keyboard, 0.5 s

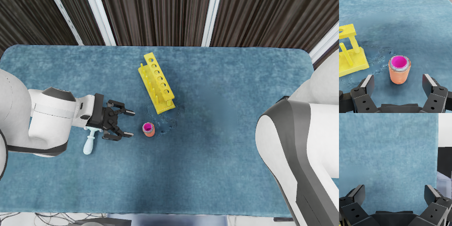R 259 549 164, 2 100 -2, -9 -1 -100, 85. L -151 762 280, 82 57 -1, -1 -1 -100, 70. Camera 849, -1 92 39, 100 2 0

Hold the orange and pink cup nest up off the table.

L> d34 f28 w1 x1
